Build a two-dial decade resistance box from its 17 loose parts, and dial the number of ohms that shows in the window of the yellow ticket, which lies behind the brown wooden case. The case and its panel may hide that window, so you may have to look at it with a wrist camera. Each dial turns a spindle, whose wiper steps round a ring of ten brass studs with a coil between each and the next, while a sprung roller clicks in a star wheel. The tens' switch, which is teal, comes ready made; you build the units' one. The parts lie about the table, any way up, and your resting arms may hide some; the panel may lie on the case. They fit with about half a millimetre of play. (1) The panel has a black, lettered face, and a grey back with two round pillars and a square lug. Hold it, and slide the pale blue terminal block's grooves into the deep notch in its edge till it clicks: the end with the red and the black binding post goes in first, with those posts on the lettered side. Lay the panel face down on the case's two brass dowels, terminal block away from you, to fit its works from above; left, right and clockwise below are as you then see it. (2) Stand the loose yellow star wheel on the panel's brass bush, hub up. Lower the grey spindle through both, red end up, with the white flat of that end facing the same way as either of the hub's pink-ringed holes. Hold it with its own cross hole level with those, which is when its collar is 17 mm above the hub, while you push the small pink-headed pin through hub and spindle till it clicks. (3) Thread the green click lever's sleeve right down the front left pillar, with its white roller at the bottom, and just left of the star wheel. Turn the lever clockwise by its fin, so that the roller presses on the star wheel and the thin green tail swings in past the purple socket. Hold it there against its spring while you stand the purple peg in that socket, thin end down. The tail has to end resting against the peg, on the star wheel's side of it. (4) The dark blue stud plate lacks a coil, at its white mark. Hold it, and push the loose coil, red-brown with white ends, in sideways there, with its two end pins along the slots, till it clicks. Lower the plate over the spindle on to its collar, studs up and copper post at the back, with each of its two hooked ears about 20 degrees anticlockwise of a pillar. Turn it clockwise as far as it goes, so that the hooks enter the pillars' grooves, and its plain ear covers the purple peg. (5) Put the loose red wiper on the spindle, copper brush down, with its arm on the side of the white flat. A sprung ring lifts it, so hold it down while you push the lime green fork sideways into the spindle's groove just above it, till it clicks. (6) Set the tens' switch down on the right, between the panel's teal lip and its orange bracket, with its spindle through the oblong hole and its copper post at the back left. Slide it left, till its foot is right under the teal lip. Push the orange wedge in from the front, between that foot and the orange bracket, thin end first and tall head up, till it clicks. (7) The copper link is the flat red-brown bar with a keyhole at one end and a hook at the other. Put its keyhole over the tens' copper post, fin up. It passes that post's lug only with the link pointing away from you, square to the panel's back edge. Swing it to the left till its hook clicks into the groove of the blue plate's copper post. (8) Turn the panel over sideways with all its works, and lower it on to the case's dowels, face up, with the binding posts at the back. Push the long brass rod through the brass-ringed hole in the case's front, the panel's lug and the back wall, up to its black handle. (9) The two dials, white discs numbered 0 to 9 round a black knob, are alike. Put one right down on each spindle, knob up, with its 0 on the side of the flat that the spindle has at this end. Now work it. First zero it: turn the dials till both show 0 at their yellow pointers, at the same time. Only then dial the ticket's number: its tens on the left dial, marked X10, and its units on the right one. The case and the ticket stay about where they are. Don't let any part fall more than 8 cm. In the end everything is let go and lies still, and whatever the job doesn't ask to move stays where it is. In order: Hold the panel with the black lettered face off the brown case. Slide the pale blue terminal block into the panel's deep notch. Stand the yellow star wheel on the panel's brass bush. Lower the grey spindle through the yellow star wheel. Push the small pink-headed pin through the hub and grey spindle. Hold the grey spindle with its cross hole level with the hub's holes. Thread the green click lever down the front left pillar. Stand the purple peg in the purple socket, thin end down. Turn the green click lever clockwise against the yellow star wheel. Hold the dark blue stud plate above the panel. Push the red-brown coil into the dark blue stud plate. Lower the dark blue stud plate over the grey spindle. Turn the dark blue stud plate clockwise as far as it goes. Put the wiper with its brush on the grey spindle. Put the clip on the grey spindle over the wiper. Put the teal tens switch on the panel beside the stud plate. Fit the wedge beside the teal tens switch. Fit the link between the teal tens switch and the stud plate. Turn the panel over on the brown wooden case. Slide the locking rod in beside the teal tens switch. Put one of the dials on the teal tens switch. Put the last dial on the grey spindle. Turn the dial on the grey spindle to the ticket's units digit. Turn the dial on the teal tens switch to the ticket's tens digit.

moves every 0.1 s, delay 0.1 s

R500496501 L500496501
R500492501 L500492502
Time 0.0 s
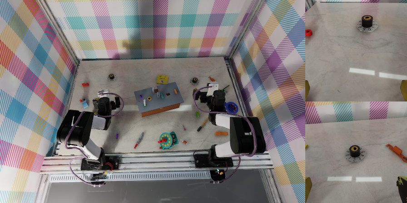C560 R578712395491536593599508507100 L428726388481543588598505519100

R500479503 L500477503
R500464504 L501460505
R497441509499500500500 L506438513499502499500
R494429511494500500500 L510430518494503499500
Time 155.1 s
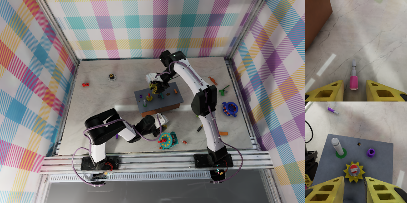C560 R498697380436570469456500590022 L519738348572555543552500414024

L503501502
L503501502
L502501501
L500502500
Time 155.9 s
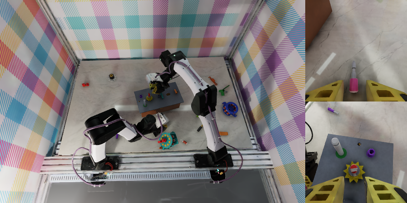C560 R498697380436570469456500590022 L519738349571556543552500415024

hold
L501499500501500499476
L501499500501500499476
L500500500501500499492
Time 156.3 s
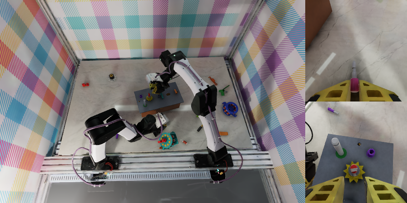C560 R498697380436570469456500590022 L519738349571556543552500415008

L500500500501500500494
L500499500501500500494
L500500500500500500494
hold
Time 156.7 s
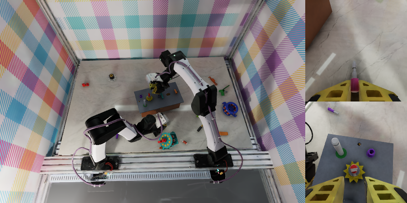C560 R498697380436571469456500590022 L519738349571556543552500415008

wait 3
R497504498
R494507497
R492509496
R493508496
R494505498
R495502499
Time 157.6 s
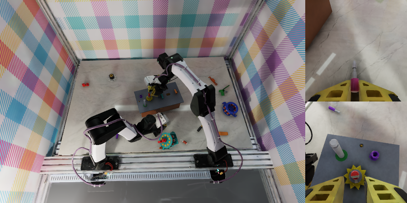C560 R496701379437570467454501589022 L519738349571556543552500415008

R497501499
R499501498
R499502498
R501501498
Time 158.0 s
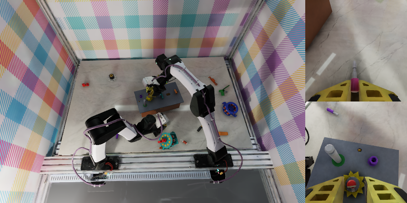C560 R493702378436570467454499589022 L519738349571556543552500415008

R503501499499503498500
R504500499499503498500
R505499499
R505499499
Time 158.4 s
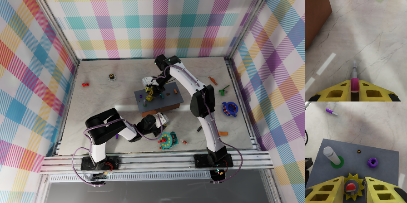C560 R492703378436569467454499589022 L519738349571556543552500415008

R505500499
R505500499
R505500499
R505500498
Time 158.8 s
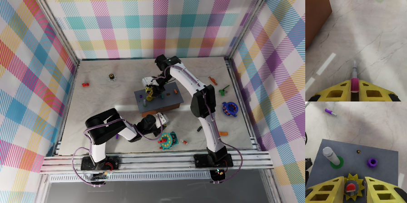C560 R492703378435569468455499589022 L519738349571556543552500415008

R504500498
R503500498
R502500498
R502500498
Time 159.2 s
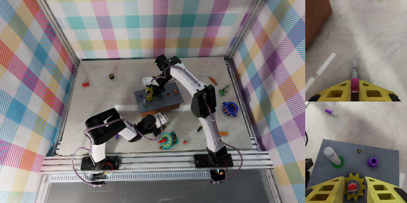C560 R493703378436570469456499590022 L519738349571556543552500415008

R502500498
R502500499
R502500498
R502499498
R502499498
R501500498
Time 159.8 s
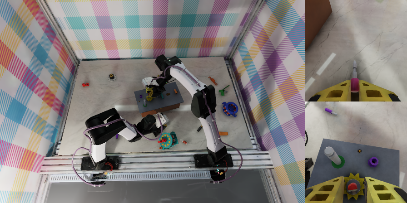C560 R493703378436570469456500590022 L519738349571556543552500415008

hold
hold
hold
R500500500500499500478
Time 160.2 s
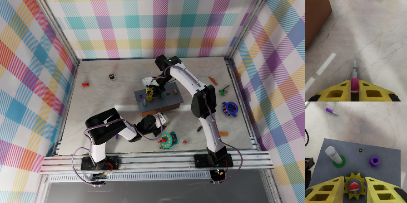C560 R493703378436570468456500590022 L519738349571556543552500415008

R500500500500499500478
R500500500500500501492
R500500500500500501492
R500500500500500501492
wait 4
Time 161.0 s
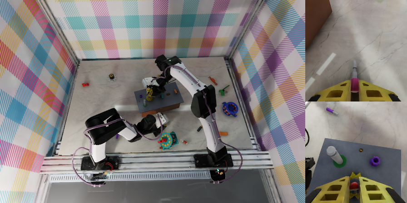C560 R493703377437570468455500589009 L519738349571556543552500415008

R499498500500501500492 L500496500
R499495500500503500492 L500492500
R498494501500507500492 L501485501
R498493501500511500492 L501478501
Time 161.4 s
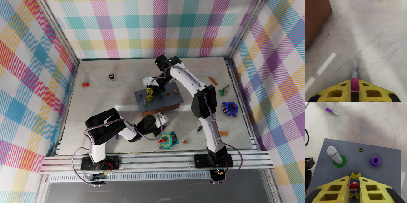C560 R493703377436570469456500590009 L519738349571556543552500415008

R498492501499514500492 L501465501
R498490502499516500492 L503453502
R498490502499515500492 L503446502
R498490502499514499492 L501446501
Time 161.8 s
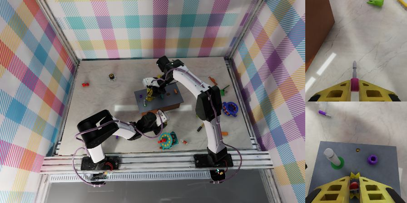C560 R493702378432570477466499594009 L520730349571555543552500415008

R498489502499513499492 L498451498
R498489502499513500492 L493455495
R498488502499513500492 L490455493498500503494
R498488502500513500492 L488455491498500503494
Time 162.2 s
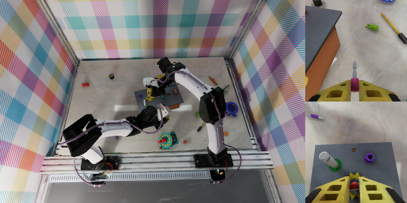C560 R493702378431570484477500597009 L521714350572553544552500415008

R498487502500512500492 L484454492499501503494
R499487502500512501492 L481454492500501504494
R499487502500512501492 L477455493500502505494
R498486501500512501492 L473457495501505507494
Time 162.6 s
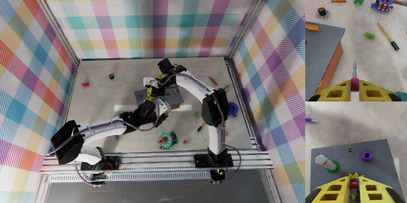C560 R493702378430571490487500599009 L519700349572554544552500415008

R498486501501512501492 L469459497503508509493
R498486501501512501492 L466462498504510511493
R499486502501513501492 L464465497505515512493
R499485502500514501492 L463467496505519513493
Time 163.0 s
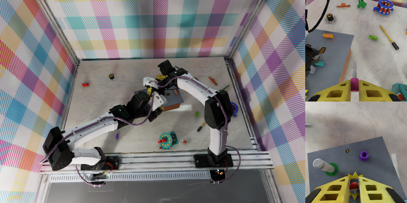C560 R493702379430571497496500600009 L512687351570557543549505413008

R499485502500512502492 L467474494504519512493
R499485502500513502492 L467475493505522511493
R499485502501514502492 L466476493506526511493
R498485501501512502492 L472481493505522508493
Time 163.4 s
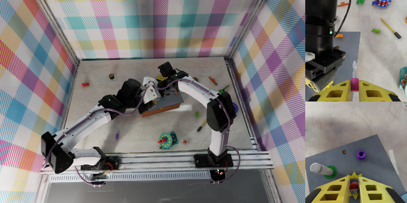C560 R493702379430571505507501600009 L502678355568563537537514408008

R499485502501511502492 L474482495505524506493
R499485502501510502492 L474487495504527505493
R499485502501508502492 L479490494503524504493
R499485502502506502492 L477485497506524500493
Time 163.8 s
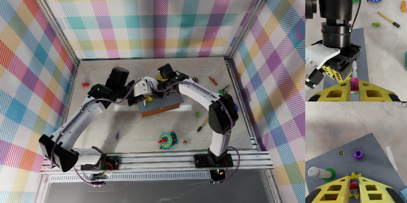C560 R493702379431571511516501599009 L492671360570565531521523405008

R499485502502504502492 L477483495507526497493
R499485501502503502492 L482483495506523496493
R499486501502502502492 L478485501508521493493
R499486501502501502492 L478487501510522491493
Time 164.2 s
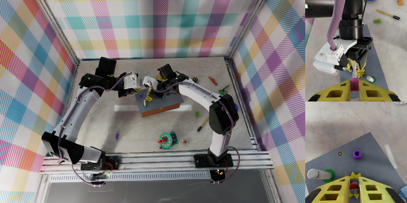C560 R493701379432572513519501598009 L484666365574562526507531405008

R498488500 L483488499508520491493
R498492501 L482495505509517490493
R498495501 L486503506510516489493
R498497502 L486506509510515488493
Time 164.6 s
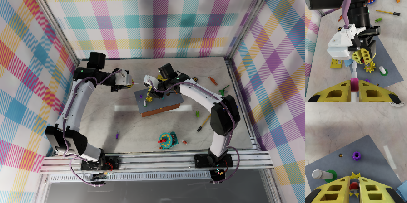C560 R493699379431571514521501598009 L476666371580556522497540409008

R498497502 L489518511507511490493
R498497502 L496528509505510491493
R498497502 L500534507504508492493
R497497501 L502536506503506493493
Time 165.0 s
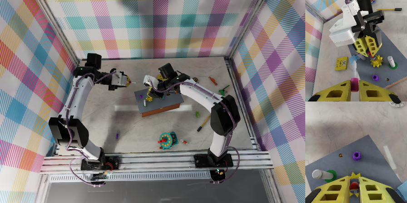C560 R493699379431571514521501598009 L472673377584551519492546412008

R497498501 L503536506503505494493
R498499501 L505536504503504494493
R498499502 L505538502502504495494
R498499502 L506539500502504495494
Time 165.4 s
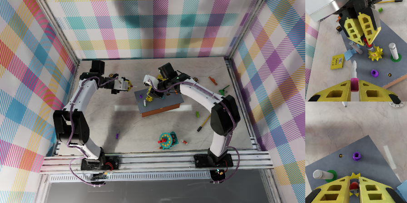C560 R493698379431571514521501598009 L472687380585549518491548412008

R498499502 L506532499502504495494
R498500501 L508528496501503495493
L509522495501503495493
L509519493500503495493
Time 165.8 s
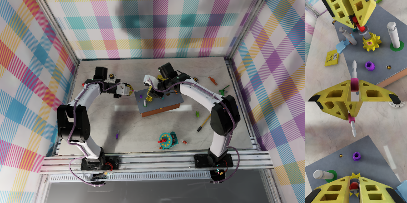C560 R493698379431571514521501598009 L472699382585549519491549413008

L512516492499503495494
L512513491497502496493
L513509491497502496494
L511508492496502496494
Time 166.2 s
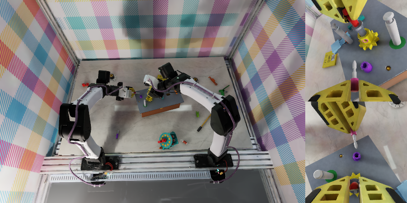C560 R493698379431571514521501598009 L475704381586547520491552415008

L508507492496501497493
L507508491495501497493
L508509490495501498494
L509510490495501498493
